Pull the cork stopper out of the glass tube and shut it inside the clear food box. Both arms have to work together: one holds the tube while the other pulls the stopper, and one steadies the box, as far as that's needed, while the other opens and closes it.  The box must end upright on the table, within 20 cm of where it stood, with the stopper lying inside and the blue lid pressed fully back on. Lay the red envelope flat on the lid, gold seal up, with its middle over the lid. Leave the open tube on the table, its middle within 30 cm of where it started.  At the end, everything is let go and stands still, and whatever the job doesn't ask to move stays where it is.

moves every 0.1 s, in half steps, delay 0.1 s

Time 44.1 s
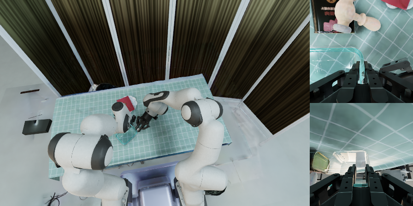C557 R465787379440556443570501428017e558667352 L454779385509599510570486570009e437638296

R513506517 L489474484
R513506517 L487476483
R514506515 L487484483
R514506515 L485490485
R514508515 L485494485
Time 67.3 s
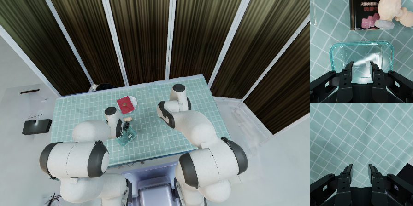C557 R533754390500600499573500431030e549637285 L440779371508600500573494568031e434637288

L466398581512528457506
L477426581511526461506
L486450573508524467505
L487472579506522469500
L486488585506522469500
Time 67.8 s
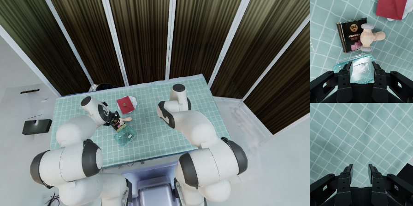C557 R533754390500600499573500431030e549637285 L429764385531595507578470555037e430637287

L481496592506522469500
L474498597508522469500
L471498600508522469500
L469494600510522469500
L469498602513524466500
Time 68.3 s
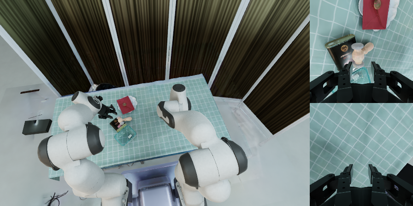C557 R533754390500600499573500431030e549637285 L422764400548587509577453543037e427641303

L473500603515524462500
L480500586515520466500
L495520572517522465504
L511534563520524461500
L530550548524524458505
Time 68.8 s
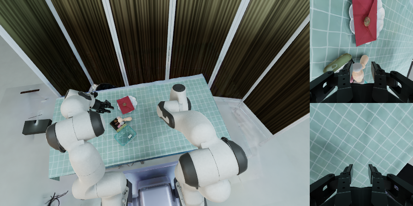C557 R533754390500600499572500431030e549637285 L415769413565575511570435529039e421651322

L540562536524524458500
L538550527521518465500
L539542522516514470500
L536528523513512476500
L536516523512510480500
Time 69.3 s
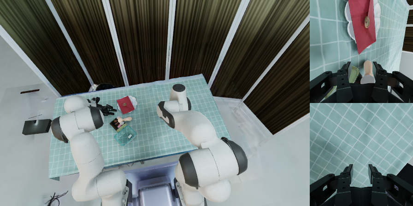C557 R533754390500600499572500431030e549637285 L418785416579560512559420514042e414663335

L530498522509508483500
L527494519507506487500
L525490519506506489500
L523488519504506491500
L523488519504504491500
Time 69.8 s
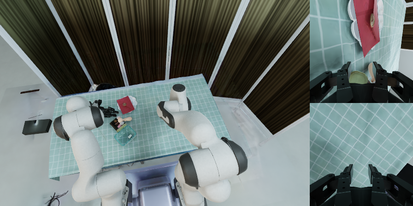C557 R533754390500600499572500431030e549637285 L420792416582556512555417510042e412669339

L523488519503504493500
L523486519503504493500
L521488518503504493500
L519488520503504493500
L517486519505502493500
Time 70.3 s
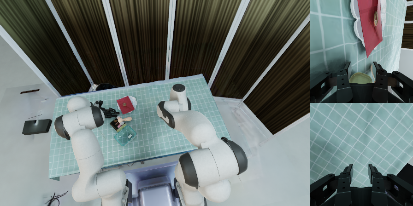C557 R533754390500600499572500431030e549637285 L421795416583555511555417509042e412671341

L517484519505502493500
L517482519503502494500
L517482519503502494500
L517482519503502494500
L517482519503502494500
L517482519503502494500
L517482519503502494500
L517482519503502494500
L516476523503502494500
L516468525503502494500
L515462527503502494500
L515456529503502494500
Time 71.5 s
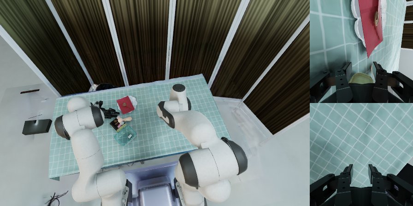C557 R533754390500600499572500431030e549637285 L421795416583555511554416509042e412671341

L515458527503502494500
L516460523501502494500
L519464520501502494500
L519464516501502494500
L519466516499502494500
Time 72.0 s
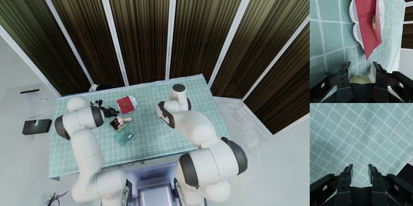C557 R533754390500600499572500431030e549637285 L421794418583555512555417508042e412671341

L519466516499502494500
L518466514499502494500
L511474508
L506482503
L501490496
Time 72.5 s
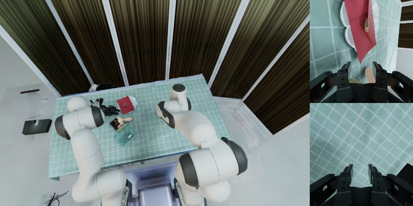C557 R533754390500600499572500431030e549637285 L423791420584553511552415507042e412671341

L499494494
L499498494
L499498494
L500500492
L501500492
L501500492
L501500494
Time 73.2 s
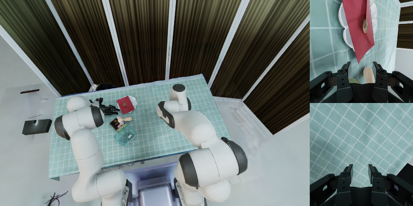C557 R533754390500600499572500431030e549637285 L423790420584552511552415507042e412671340

hold
hold
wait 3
L502508498
L507512497
L511516498
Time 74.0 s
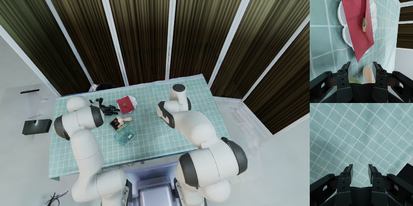C557 R533754390500600499572500431030e549637285 L423789420584552511552415508042e412670340

L513520498
L512522500
L512524502
L511524504
L513524507
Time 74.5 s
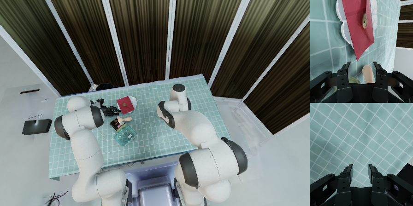C557 R533754390500600499572500431030e549637285 L425790419585552510551414508042e412670340

L515524509
L516524511
L518522512
L520520514
L522518514
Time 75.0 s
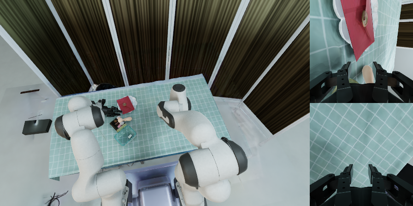C557 R533754390500600499572500431030e549637285 L428792418585552510551415509042e412670340

L522518514
L524516515
L523514517
L517514515504496503500
L517512515504496503500
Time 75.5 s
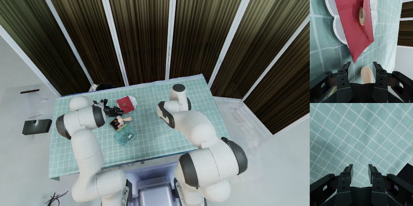C557 R533754390500600499572500431030e549637285 L431792418585552508552415508042e414670341

L517510515504496503500
L515510515504496501500
L512510514504494501500
L508510514504494501500
L506510513504494503500
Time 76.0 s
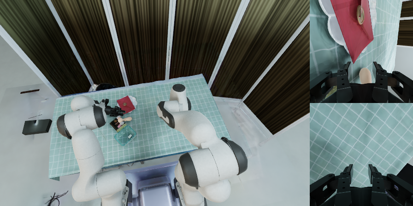C557 R533754390500600499572500431030e549637285 L434793419585552508552415508042e414670341

L504510513504496503500
L503508515504496503500
L504508511
L503508507
L500506502
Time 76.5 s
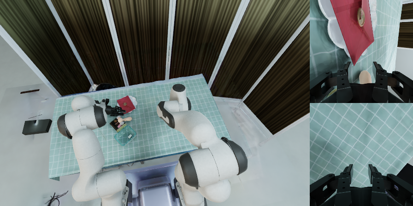C557 R533754390500600499572500431030e549637285 L435793420584553510552415508042e415670341

L498506502
L496504501
L496504501
hold
hold
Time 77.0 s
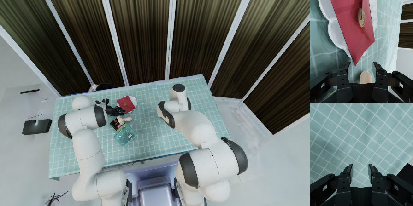C557 R533754390500600499572500431030e549637285 L434793420584553511553415507042e415670341

hold
hold
hold
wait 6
L502500502
L504500503
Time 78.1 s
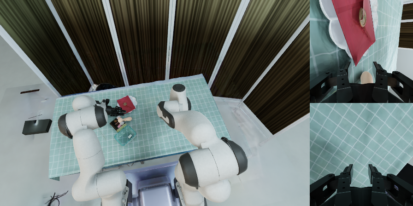C557 R533754390500600499572500431030e549637285 L434794420584553511553415507042e416671342

L506502501
L508502501
L510502502
L510502502
L509502504
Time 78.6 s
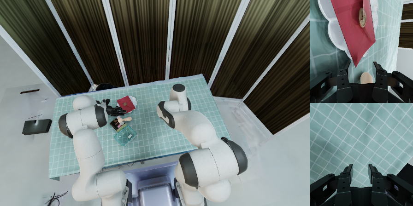C557 R533754390500600499572500431030e549637285 L435794421584553511553415507042e416671342

L509502504
L507502503
L506500503
L504500501
hold
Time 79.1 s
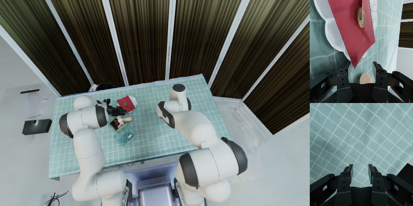C557 R533754390500600499572500431030e549637285 L436795421584553510552415507042e416671342

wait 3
L502498500500498500460
L502498500500498500460
L502494500500498500460
L500492500502498500475
L500480500501498492490
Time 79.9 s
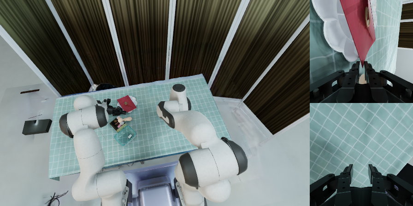C557 R533754390500600499572500431030e549637285 L437794421585552511552415507008e416671342

L496472497503498486495
L493454497503500472495
L490440498505500460500
L486428501507500454500
L484422507507498454500
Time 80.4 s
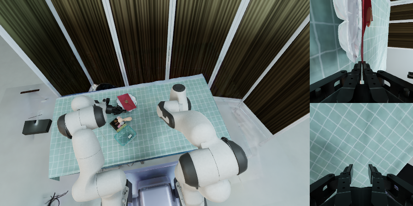C557 R533754390500600499572500431030e549637285 L438787421591541512540409506003e414671342

L488418508506500467500
L493414507504500480498
L499434504502502490498
L502452500499502494498
L503464494
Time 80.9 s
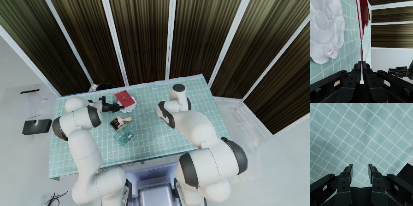C557 R533754390500600499572500431030e549637285 L436777423596526514526403502003e408672340

L501472492497500495498
L500476490495500495498
L500476490495500495498
L498478491
L497484493
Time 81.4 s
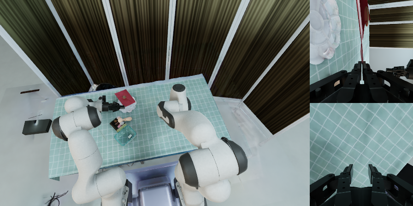C557 R533754390500600499572500431030e549637285 L437774423596524513524403503003e408672340

L499490494
L501498492
L504502491
L503504493
L501504494
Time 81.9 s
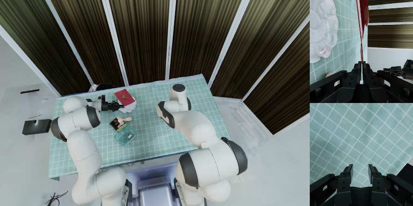C557 R533754390500600499572500431030e549637285 L437772423596523514523403504003e408671339

L498504498
hold
hold
L495466493502504502498
L491430484504506501498
L491408464504506499498
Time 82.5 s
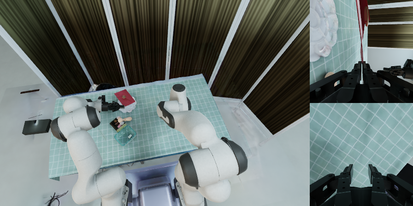C557 R533754390500600499572500431030e549637285 L437771422596523513523403503003e408669338

L490400445503506496498
L494426422
L500456404498504498498
L502480401
L505492397501504496498
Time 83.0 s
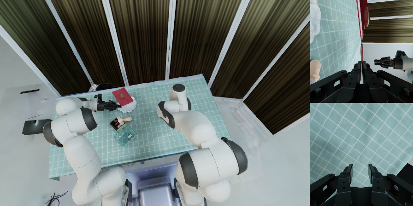C557 R533754390500600499572500431030e549637285 L435757412597522509522402501003e409660329

L505494397505504497498
L505494397505504495498
L503494397505504497498
L503492397505504497498
L502492403507502497498
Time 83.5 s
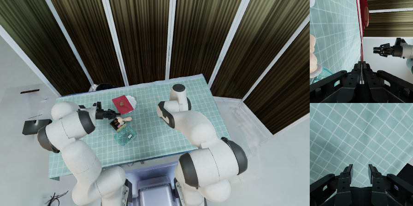C557 R533754390500600499572500431030e549637285 L437757396598520507520402501003e410654322

L504494403507502497498
L504496403507502497498
L505498407507502497498
L505500407507502495498
L505502407507502495498
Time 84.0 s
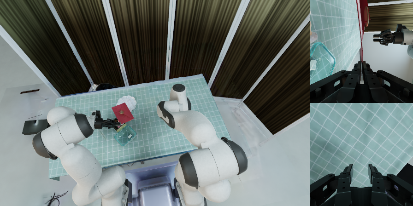C557 R533754390500600499572500431030e549637285 L438758376598518504518402500003e412649315

L504502413507502495498
L504504413507502495498
L504504411507502497498
L505502418507502497498
L505510420507502497498
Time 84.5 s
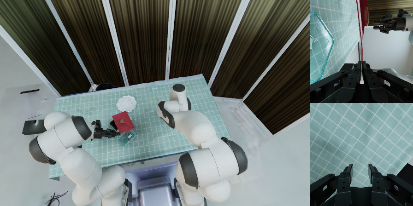C557 R533754390500600499572500431030e549637285 L440760358599516502516401498003e412646310

L503518419507502497498
L500532435507500497498
L497544449
L495540473
L492548486
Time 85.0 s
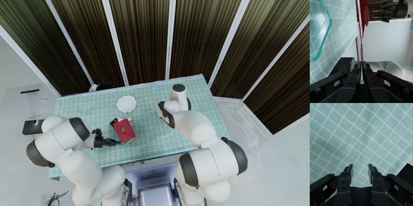C557 R533754390500600499572500431030e549637285 L443763344599513500513401496003e411646308

L489554496
L488558498
L487550502
L487548504
L486544508
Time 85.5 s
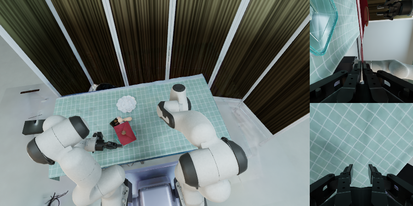C557 R533754390500600499572500431030e549637285 L443768341599514501514401496003e409648311

L484542511
L483542513
L483544515
L485544514
L485542515
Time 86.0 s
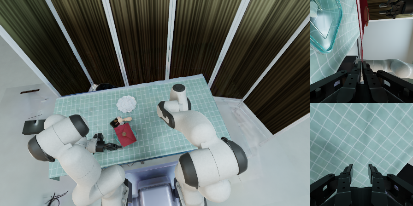C557 R533754390500600499572500431030e549637285 L443772340599514500514401496003e407649314

L487536516
L486530518
L486528518
L486526518
L486524518
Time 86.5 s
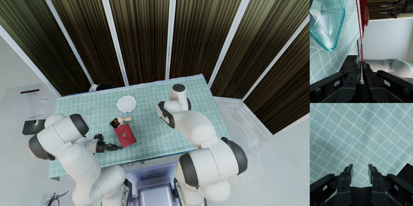C557 R533754390500600499572500431030e549637285 L443774340599514500514401496003e406651316

L489522516
L493518513
L499512508
L501504504
hold
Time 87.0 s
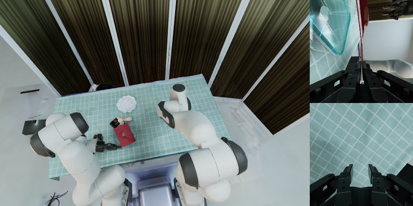C557 R533754390500600499572500431030e549637285 L441777342599514501514401495003e404654319

L502494500
L502492500
L502492500
L502502500
L502512500
L502522500
L502530498
L502532498
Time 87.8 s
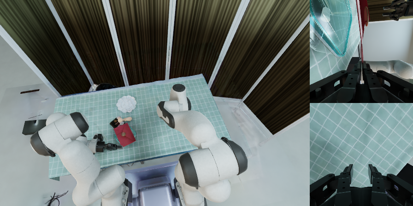C557 R533754390500600499572500431030e549637285 L441778342599513502514401495003e404654320

L502532498
L502532498
L502530500
L502524500
L502518500
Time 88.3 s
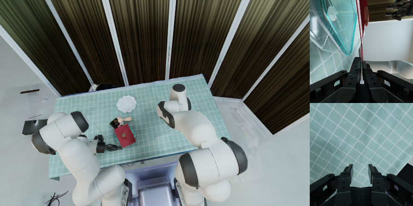C557 R533754390500600499572500431030e549637285 L441782342599514502514401495002e402657322

L502514500500502502514
L502512500500502502514
L502510500500502500514
L502506498
L502506498
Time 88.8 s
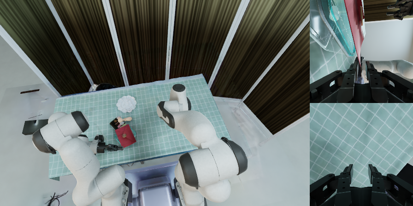C557 R533754390500600499572500431030e549637285 L441783342599514501514401494016e402658323

hold
hold
hold
hold
hold
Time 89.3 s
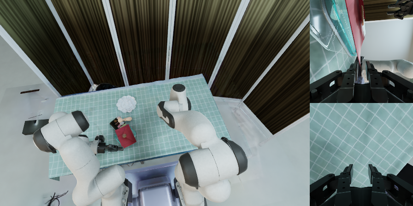C557 R533754390500600499572500431030e549637285 L442784342599514501514401495017e402659324

hold
L500496500500500500516
L500496500500500502516
L500496500500500500514
hold
hold
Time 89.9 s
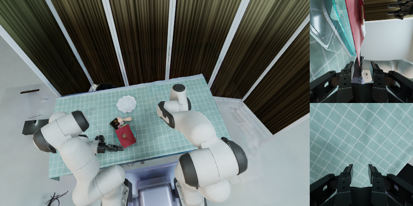C557 R533754390500600499572500431030e549637285 L442784342599514501514401495032e401659324

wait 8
L486496499
L474494497
L460494495
L451492491
L443478487498500502500
L440466485495502505500
